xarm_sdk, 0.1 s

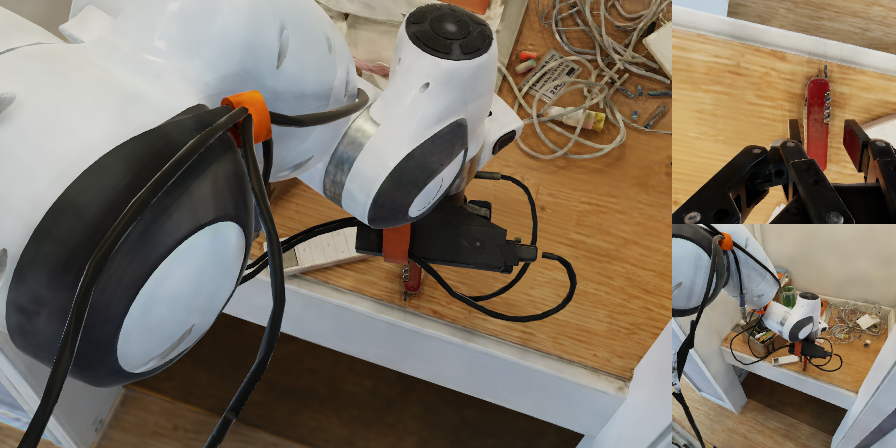R 565 -145 49, -1 -1 -100, -29 96 0, 37. Camera 85 -266 930, 46 21 -86, 41 -91 0
arm.set_servo_cartesian([564.9, -144.6, 49.3, -179.8, -0.4, -163.3])
arm.set_gripper_position(360)

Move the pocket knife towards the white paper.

arm.set_servo_cartesian([568.0, -145.6, 46.2, -180.0, -0.2, -163.1])
arm.set_gripper_position(356)
